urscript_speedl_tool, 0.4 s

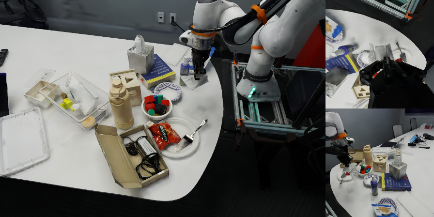R 151 635 753, 0 100 0, 16 0 -99, 9. Camera 857, 0 74 67, 100 0 0

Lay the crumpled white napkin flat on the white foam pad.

speedl(in_tool([0.011, -0.208, -0.149, 0.02, -0.01, 0.30]), a=5)
rq_move(255)
